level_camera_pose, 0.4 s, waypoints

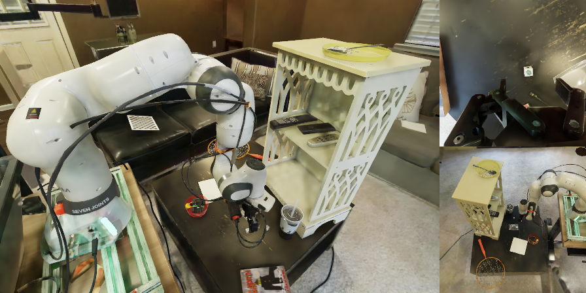R 120 828 574, 0 100 -1, -15 1 99, 74. Camera 900, -1 58 81, 100 1 0
R530707393500600499485501599074

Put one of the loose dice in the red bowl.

R530707394500600500485500599074
